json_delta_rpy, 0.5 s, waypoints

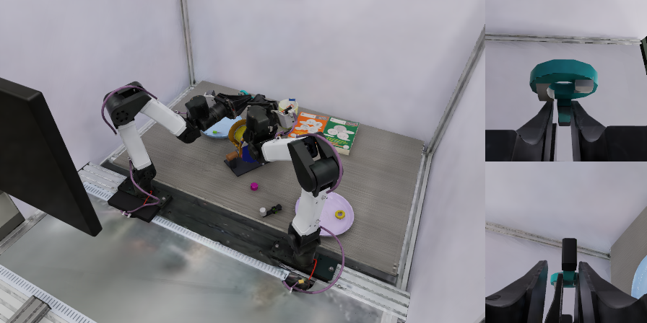R 333 4 309, 99 11 11, 13 -26 -96, 25. L 352 64 289, 90 -38 21, -11 26 96, 10. Camera -623 -412 1006, 65 33 -69, 45 -89 0

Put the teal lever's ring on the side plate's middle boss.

{"right": {"position": {"x": 5.2, "y": 2.8, "z": -4.2}, "rotation": {"roll": 0.0, "pitch": 1.0, "yaw": 1.1}, "grip": 0.28}, "left": {"position": {"x": 0.1, "y": 0.1, "z": 0.0}, "rotation": {"roll": 0.3, "pitch": 0.0, "yaw": -0.7}, "grip": 0.00}}
